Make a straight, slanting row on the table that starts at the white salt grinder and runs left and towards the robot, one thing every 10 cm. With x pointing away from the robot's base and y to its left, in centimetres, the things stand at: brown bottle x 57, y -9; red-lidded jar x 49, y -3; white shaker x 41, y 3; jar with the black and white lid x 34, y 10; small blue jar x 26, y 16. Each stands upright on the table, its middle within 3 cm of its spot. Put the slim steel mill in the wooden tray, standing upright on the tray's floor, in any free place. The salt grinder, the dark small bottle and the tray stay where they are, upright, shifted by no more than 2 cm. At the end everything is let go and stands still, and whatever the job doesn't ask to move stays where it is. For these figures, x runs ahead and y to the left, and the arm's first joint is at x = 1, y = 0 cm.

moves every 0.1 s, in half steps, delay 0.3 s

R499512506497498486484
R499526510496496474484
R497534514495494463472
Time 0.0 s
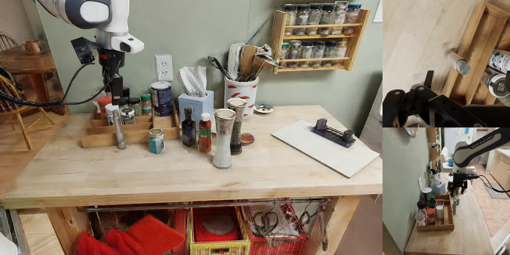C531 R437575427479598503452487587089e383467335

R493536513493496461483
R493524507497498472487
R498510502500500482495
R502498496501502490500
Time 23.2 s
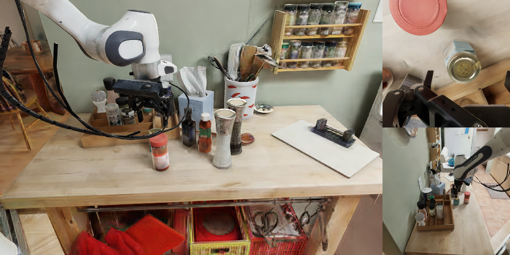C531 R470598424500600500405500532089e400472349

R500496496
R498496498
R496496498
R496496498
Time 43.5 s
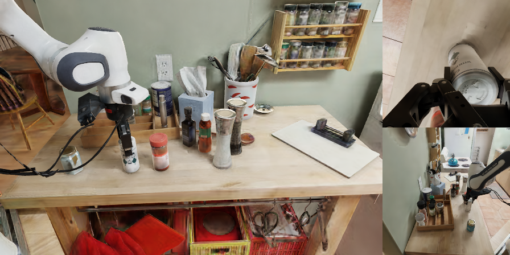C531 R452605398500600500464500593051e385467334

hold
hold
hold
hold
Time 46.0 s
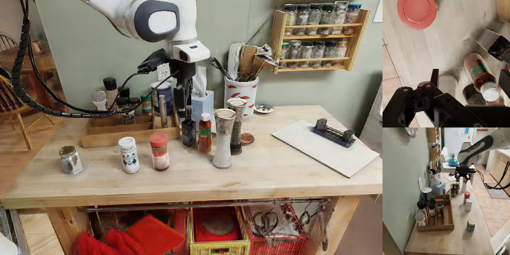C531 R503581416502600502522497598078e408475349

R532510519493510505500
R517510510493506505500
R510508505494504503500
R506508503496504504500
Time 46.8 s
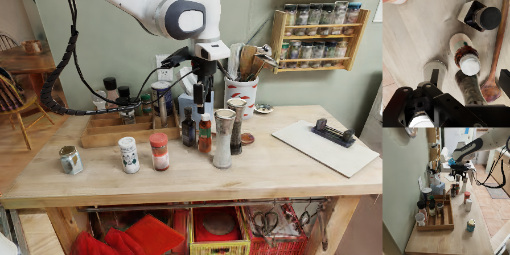C531 R513582422500600501531499595078e418481355

hold
hold
R498496498
R498496496
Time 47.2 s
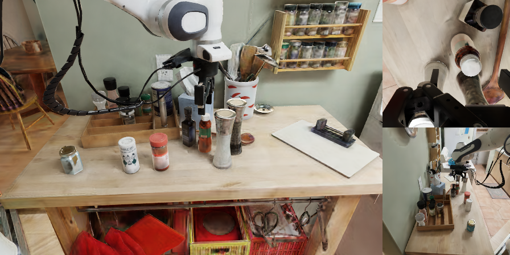C531 R514584422499600500532501595078e419482357

R498498496
R496498498
R496498498
R496498498
R496498498
R496526502
R495548506
R497564510
R501558512
R503556510
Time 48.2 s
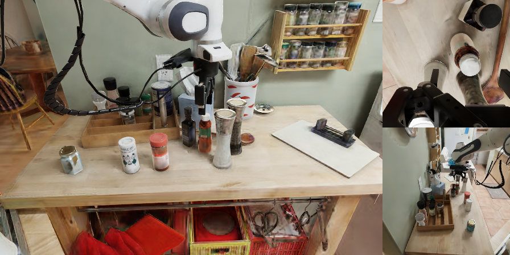C531 R513585422499600499532501595078e420483357

R505550509
R505546507
R503542506
R503538506
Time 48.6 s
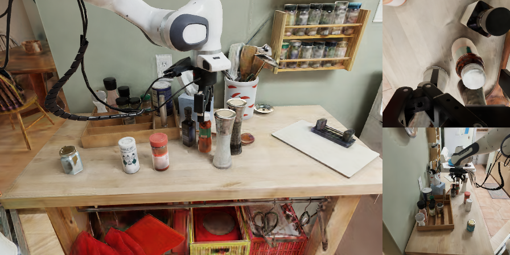C531 R513592423498600498531502595078e422485359

R503534506
R503532506
R503530506
R503528506
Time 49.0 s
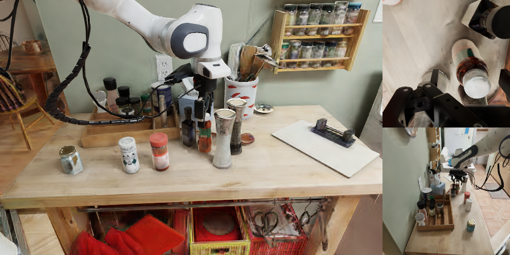C531 R513596423498600498531502595078e423486360

R503522506
R503518506
R503514506
R501512506
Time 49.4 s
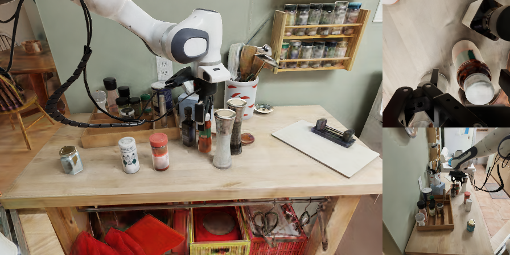C531 R513599423498600498531502595078e424487360

R501512506502502496460
R500508504502502498460
R498504502500502500460
R500500500500500500460
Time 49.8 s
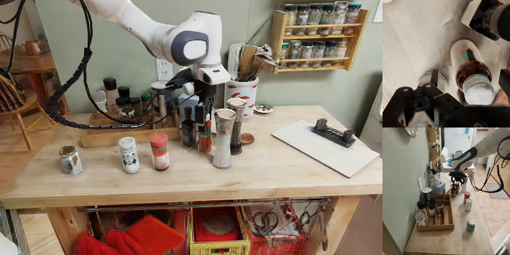C531 R514600423499600499532501595076e424487360

R500498500500500500460
R500498500500500500460
R500500500500500500460
R500500500500500500460
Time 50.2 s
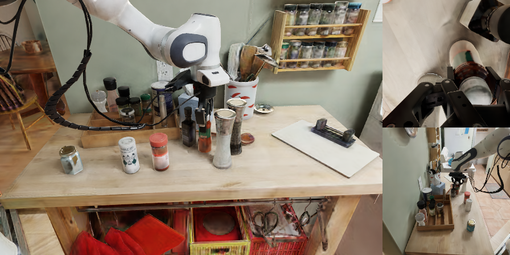C531 R513601424500600499532501595043e424487361

R496478496500500500460
R495456491
R479438462
R462422432
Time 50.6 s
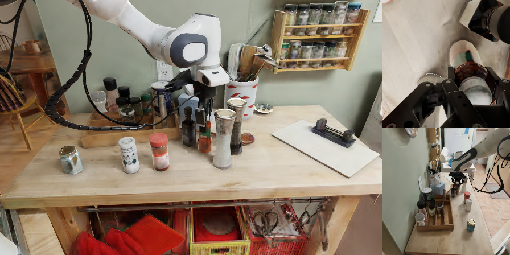C531 R513601424500600499532501595043e423487360

R441434400
R427454377
R426484385
R436508402
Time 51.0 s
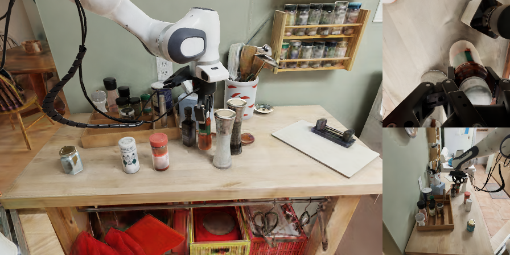C531 R512595419501600500534500594043e420483357

R454524434502494500490
R470532459502494500490
R484528476502494498490
R493522487502494498490
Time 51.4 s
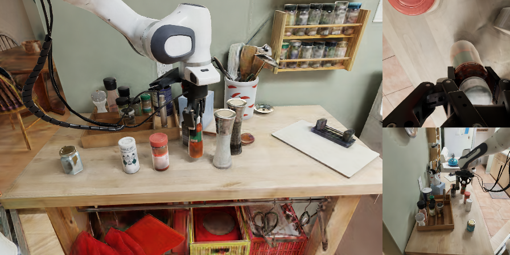C531 R504596406499600499535502594043e413477351

R499510492502494498490
R503502494502494500490
R505496494502494500490
R504496496502494500490
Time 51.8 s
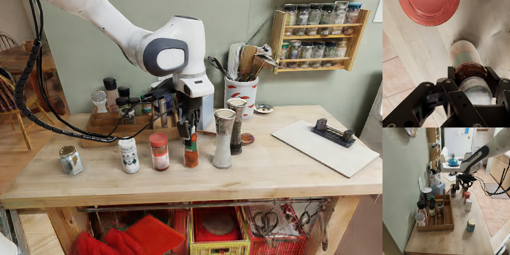C531 R501601403499600499535501594043e413476350

R504496496502494500490
R504496496502494500490
R504496496
R504496496
R502496498
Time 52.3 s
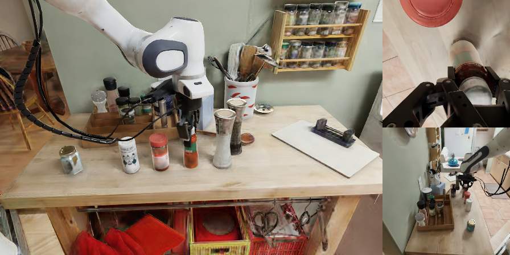C531 R501601403500600499533501594043e413476350

R500496502
R498496502
R498496502
R498496502
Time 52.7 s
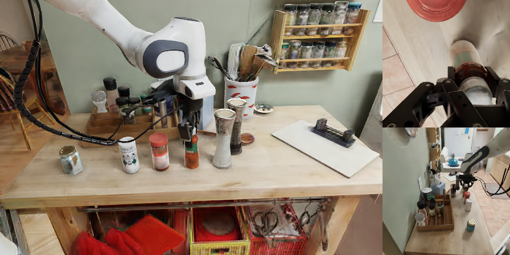C531 R502601402500600499532501595043e413476350

R498496502
R498496502
hold
hold
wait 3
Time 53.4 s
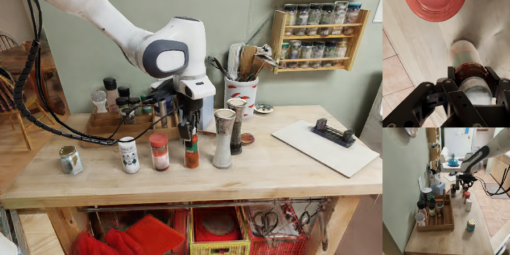C531 R502600403500600500532500595043e413476350

hold
R498500500500500500535
R498500500500500500535
R498500500500500500535
R498500500500500500528
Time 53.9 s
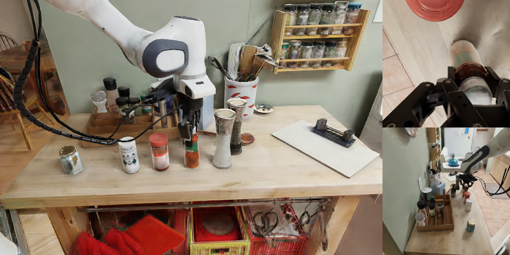C531 R502600403500600500532500595043e412476350

R492482501500506500518
R488462501498514502508
R463438509498526502500
R438420515498536502500
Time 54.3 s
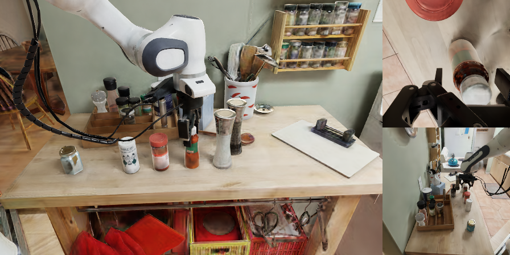C531 R502599403500600500532500595078e411476349

R405426532498544500500
R376442539498548500500
R359470550498552500500
R353492553496552500500
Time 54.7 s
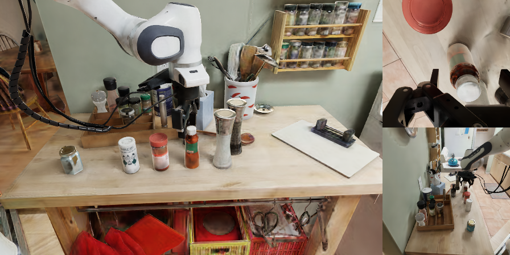C531 R496590406500600501544499590078e406473347

R360510560496554500505
R370520567496554500505
R383526578496556498507
R392528589496556498500
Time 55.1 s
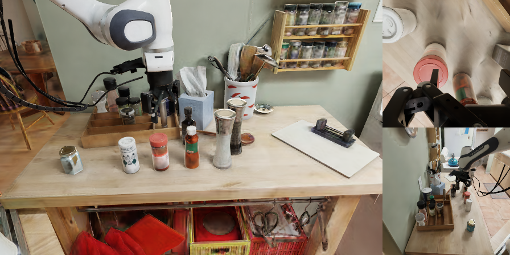C531 R475586417499600501564500577078e396470343

R403528602498556496505
R412528611498554496500
R423532622498554496500
R434536631498554498500
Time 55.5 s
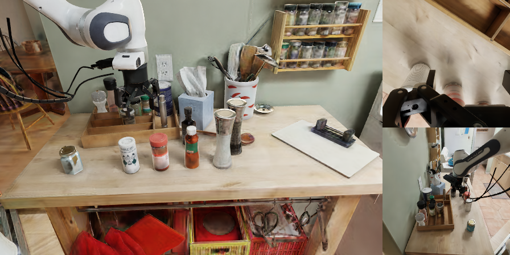C531 R455588429498600500582502558085e392469344

R455534626498548498500
R469534620498542498500
R485530601498534498500
R494526586498530498500
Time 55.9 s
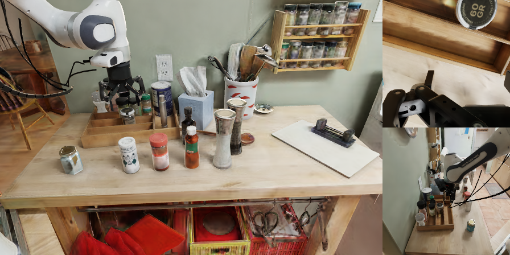C531 R440591445499600501593501536088e392471350

R505520561498520498500
R510516541498514498500
R514512527496508498500
R514510519496506498500
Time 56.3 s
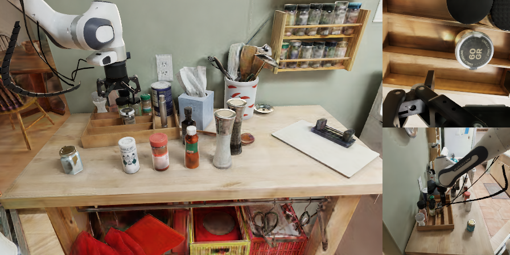C531 R436593456499600501597501523088e395473356

R515510517496504498500
R513510515
R509510513
R505508509
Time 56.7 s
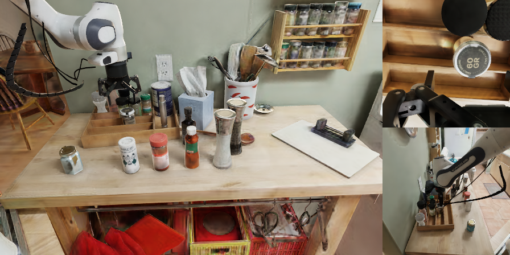C531 R437594458499600501598501521088e397474358

R502504504
hold
hold
R498496498
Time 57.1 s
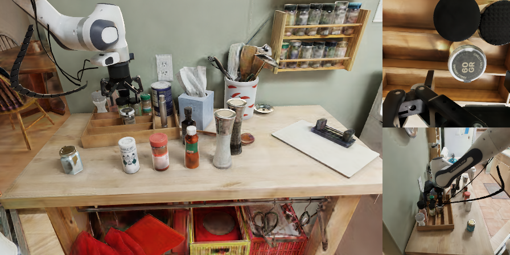C531 R438595459500600500598501520088e398475360

R498496498
R498498496
R500498496
R500498496
R500498496
R500498496
R500498496
R500520496
R502536498
R502550498
R502546502
R503548506
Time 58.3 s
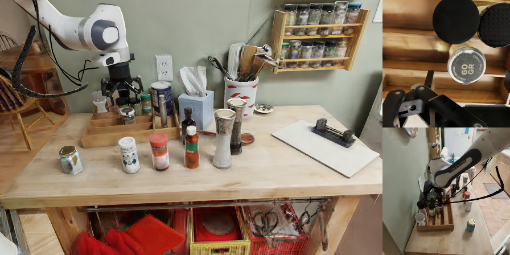C531 R438596459499600499598501520088e399476361

R505544509
R505542509
R505540507
R505536507
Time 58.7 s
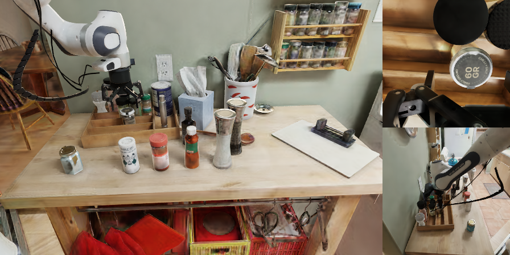C531 R438601459499600498598501520088e400477363

R505534507
R505534507
R506532505
R506526505
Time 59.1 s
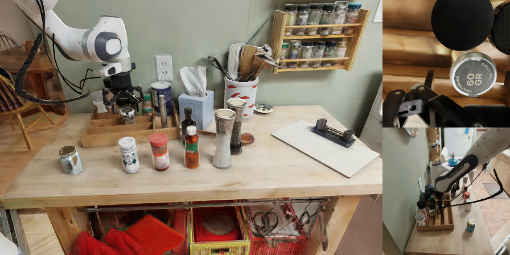C531 R437605459499600498598502520088e401478364

R506520505
R503516506
R503514506
R504512504504502498460
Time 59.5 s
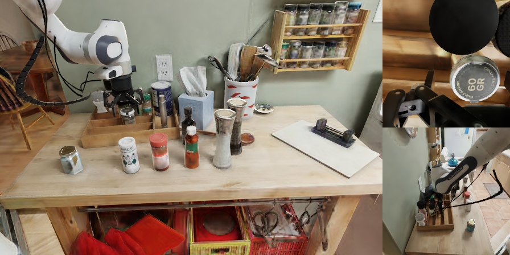C531 R438607459499600498598502520088e402479365

R502510502502502500460
R502506500502500500460
R500502500500500500460
R500498500500500500460
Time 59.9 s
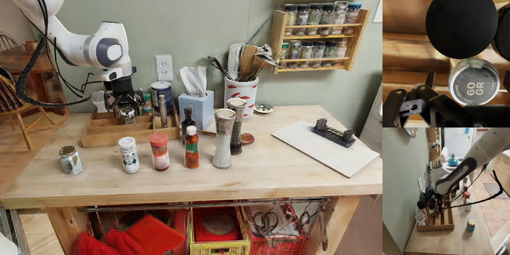C531 R438608459500600500598501520075e402479366

R498498500500500500460
R498498500500500500460
R498498500500500500460
R498474500
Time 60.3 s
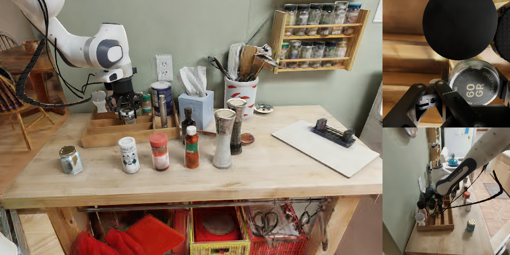C531 R438609460500600500598500519056e402479366

R498450500
R498406500
R498362498
R495352488500494502490
R490358475500486502490
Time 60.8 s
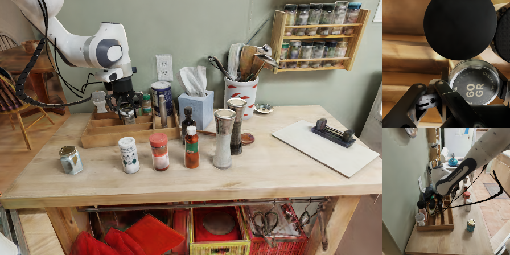C531 R438607460500600500598500520056e401478364

R479406438500474504490
R474452407497464506490
R468492367497454506490
R466512338498448504490
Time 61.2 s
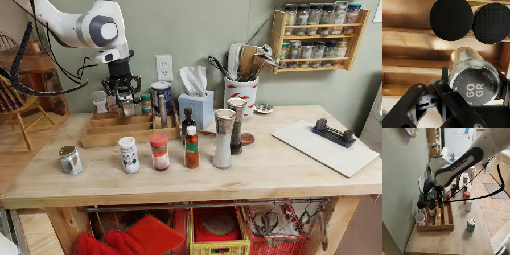C531 R439588459502600501597498523056e396474357

R465518326502444502490
R466516320504444502490
R464516320506442501490
R466516320506442501490
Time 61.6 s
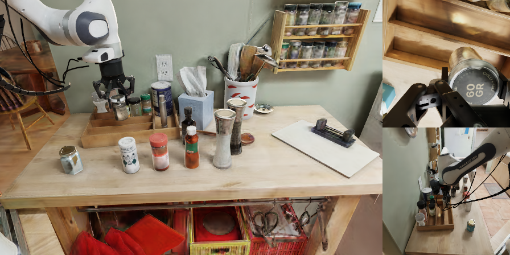C531 R435591441500600497590501544056e389470346

R467524334506444501490
R470532347506446501490
R474542383508454501490
R479550416508460501490
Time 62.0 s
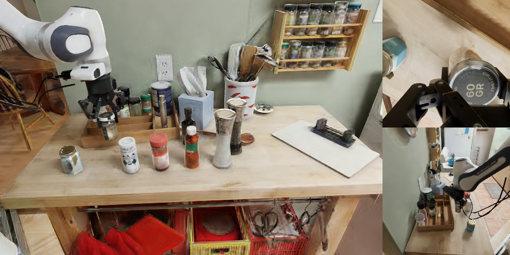C531 R431596416499600497574503567056e381467333

R486548453506470501490
R490546479504480500490
R496536496504488500490
R500534502504492500490
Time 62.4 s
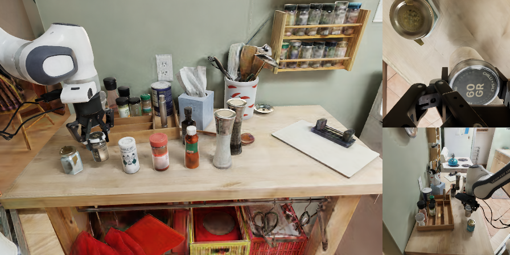C531 R428604401500600498560502580056e376467325

R504522504502492502490
R504512504502494502490
R504504504502494502490
R505498507
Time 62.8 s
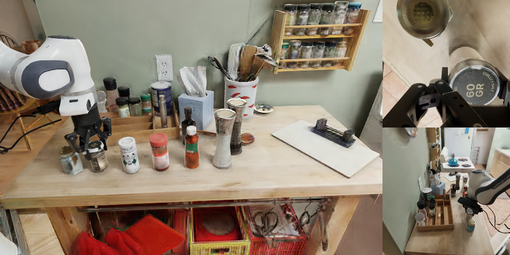C531 R427610400500600499558500582056e377467326

R504498504
R504496504
R504498504
R504498504
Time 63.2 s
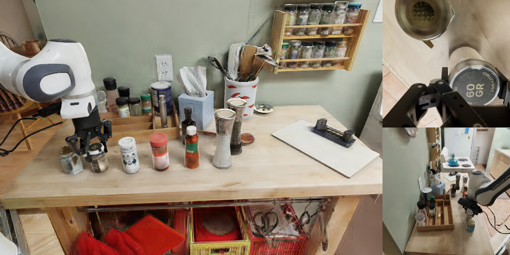C531 R427610400500600499557501582056e378467328

R504498502
R504498502
R504498502
R504498502
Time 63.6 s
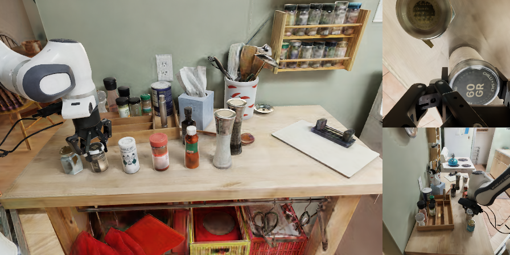C531 R427610400499600500555500583056e378467328

hold
hold
hold
hold
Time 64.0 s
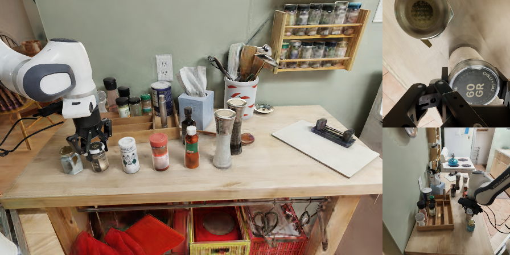C531 R427610400500600500555500583056e378467328

hold
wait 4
R498498498498500500533
R498498498498500500533
R498498498498500500533
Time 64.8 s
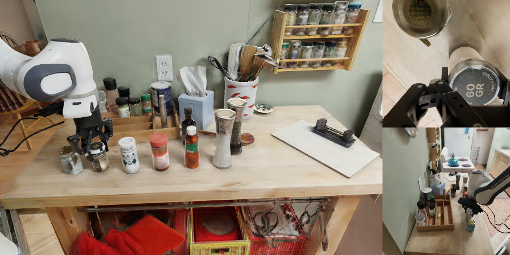C531 R427610400499600500556500583056e378467328

R498498498498500500525
R498478496498500500515
R498456496500500500506
R500422496
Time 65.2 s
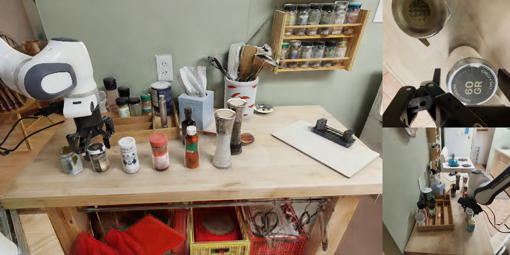C531 R427610401499600500555500583083e378467327

R500396496
R499378494
R497372494
R497408492
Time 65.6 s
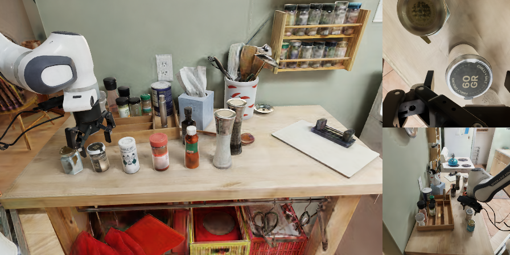C531 R428603401498600498555502583089e375467323

R497446492
R497480490
R497498492
R499504492
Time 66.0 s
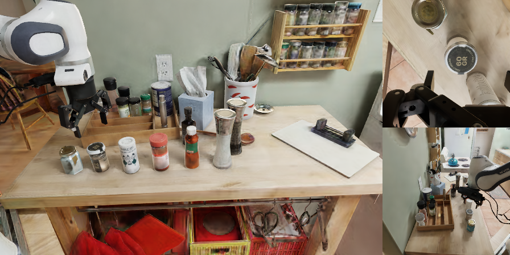C531 R428587401500600500555501583089e368469314

R499504494
R499504494
R498504496
hold
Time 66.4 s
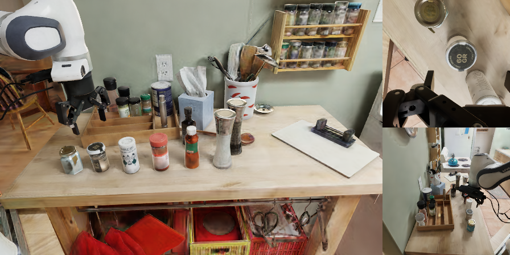C531 R427587401499600500555501583089e366470312

hold
hold
hold
hold
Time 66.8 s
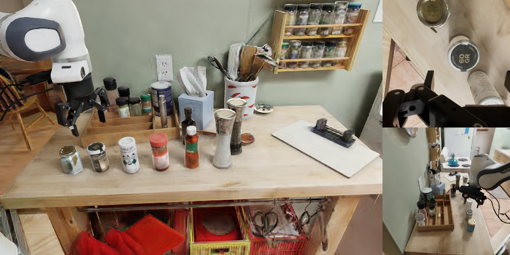C531 R427587400499600499555501583089e366470312

hold
hold
hold
hold
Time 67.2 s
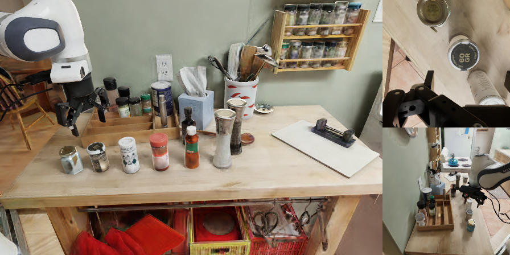C531 R427587400499600500555501583089e366470311

hold
hold
hold
hold
